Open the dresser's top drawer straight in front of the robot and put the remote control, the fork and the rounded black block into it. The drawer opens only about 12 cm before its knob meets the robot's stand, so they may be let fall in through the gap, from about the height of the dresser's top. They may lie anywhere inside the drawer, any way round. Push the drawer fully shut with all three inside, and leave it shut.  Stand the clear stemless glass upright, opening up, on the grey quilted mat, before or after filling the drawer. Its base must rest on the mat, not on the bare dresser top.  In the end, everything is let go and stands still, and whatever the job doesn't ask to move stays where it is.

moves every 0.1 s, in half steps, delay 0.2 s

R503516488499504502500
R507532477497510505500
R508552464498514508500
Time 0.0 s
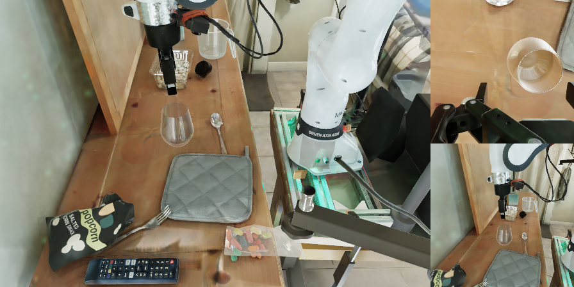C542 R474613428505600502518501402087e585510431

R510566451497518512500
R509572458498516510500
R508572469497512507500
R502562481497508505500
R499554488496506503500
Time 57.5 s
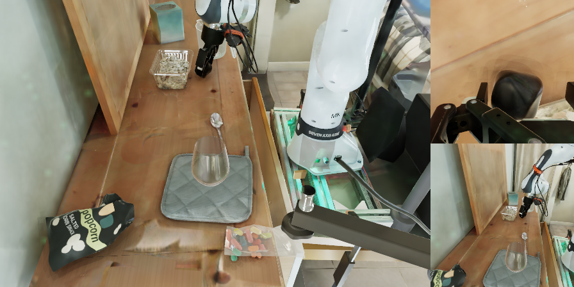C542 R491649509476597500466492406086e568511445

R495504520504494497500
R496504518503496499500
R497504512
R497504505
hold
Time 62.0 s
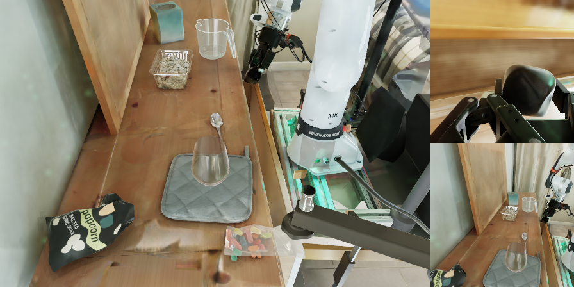C542 R535656505460579453532463413056e564515455

R477546516
R474538518
R474536518
R476530517
R481528517
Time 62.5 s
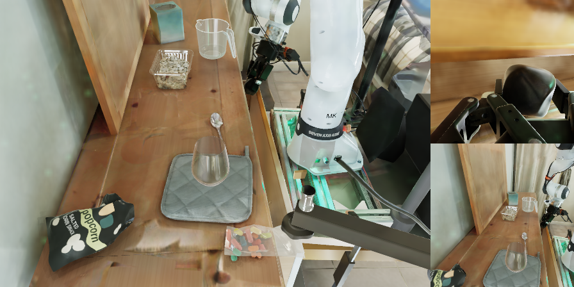C542 R533664504460578452533464413056e551519460

R485520517
R490512517
R492508516
R492504516
R491502514
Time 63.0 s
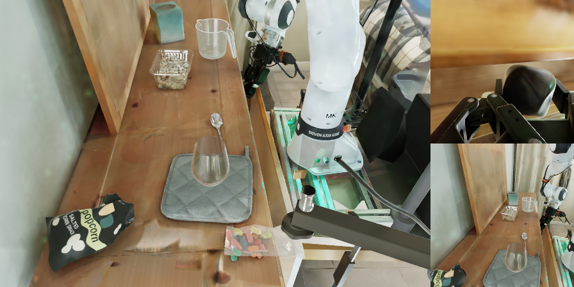C542 R531668505461578452533463413056e547522462

R491502514
R492504512
R496506509
R498506504
hold
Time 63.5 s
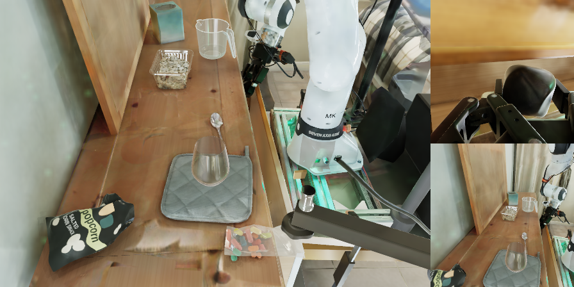C542 R530668506460578452533463413056e546523463

hold
hold
R500496500
R500496500
R500494500500500500520
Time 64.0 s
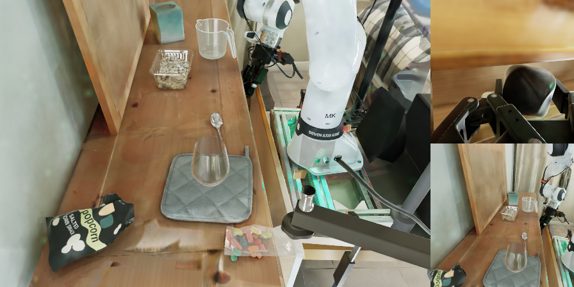C542 R530669506461578451534463414056e544524464

R500494500500500500520
R500494500500500500520
R501494498500500500514
R513482502
R524468505500500500494
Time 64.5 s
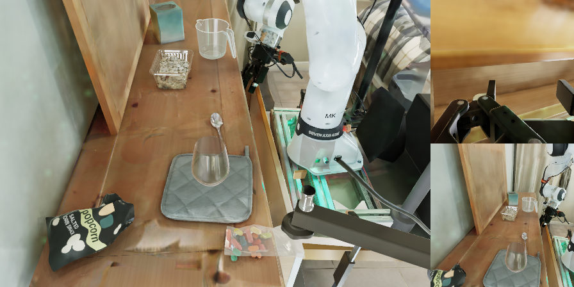C542 R530669507461578451534463414076e545523464

R543450512500500500486
R555434515501500498488
R569444522502506487467
R578460528501510474473
R577498530503514461460
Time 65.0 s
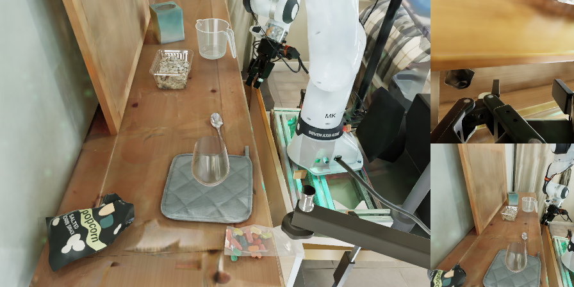C542 R536663509461578452534464413061e548522463

R573532532504516453460
R552568527504512458460
R535590519504508464467
R519600511502502472476
R508602511501502479485
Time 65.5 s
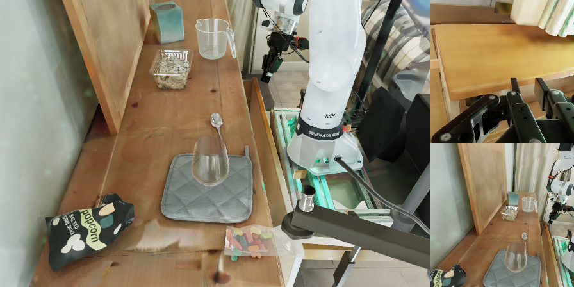C542 R548663515470584456520461410019e552520462

R498586513502500486494
R490570513502500490500
R482548514504498495500
R478532514
R463522513505502504500
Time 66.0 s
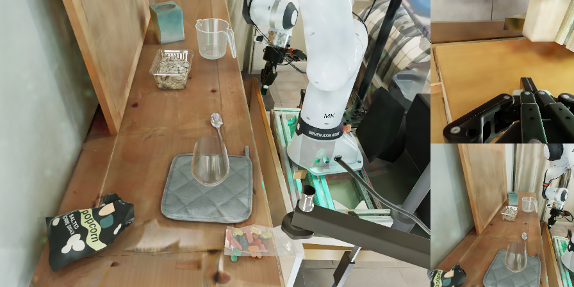C542 R547676514476586455516458411000e542528468

R444520511506508512500
R422520510505512522500
R407522509506514529500
R400526506504518537500
R398528505502518543500
